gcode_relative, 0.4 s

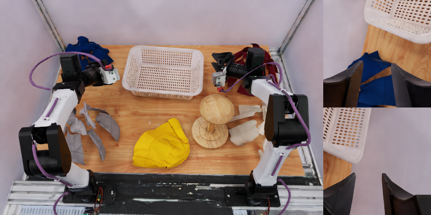R 519 -181 180, 50 83 -24, 26 12 96, 41. L 449 263 203, 71 -57 -41, -62 -24 -74, 43. Camera -170 13 951, 51 3 -86, 2 -100 -2

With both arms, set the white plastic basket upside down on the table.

T1 G91 G1 X0.0 Y3.9 Z-38.7 A2.4 B-4.7 C5.0 S35.3
T2 G91 G1 X26.9 Y-7.6 Z-5.4 A3.9 B-5.7 C-7.6 S42.0
